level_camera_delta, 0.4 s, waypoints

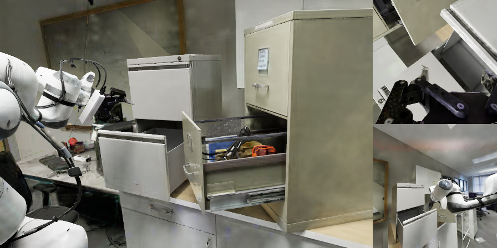R -258 175 1010, 69 49 53, -65 74 18, 88. Camera 634, -1 23 97, 100 6 0

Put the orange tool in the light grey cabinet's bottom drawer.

R672473491519545529501
